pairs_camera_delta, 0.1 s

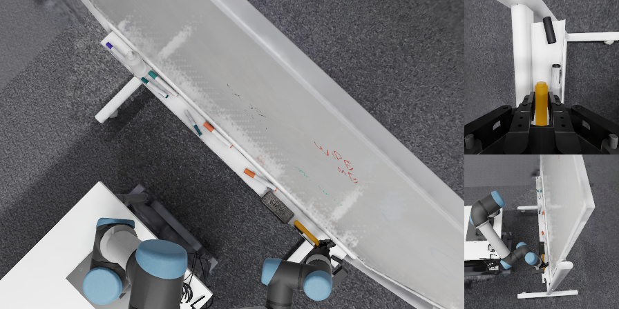R 296 312 1370, 22 -16 96, -65 71 27, 16. Camera 1471, 0 -7 -100

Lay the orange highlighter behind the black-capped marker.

position x=+17 y=+15 z=-1 rotation rx=+0.0 ry=+0.3 rz=-0.1 grip=-16
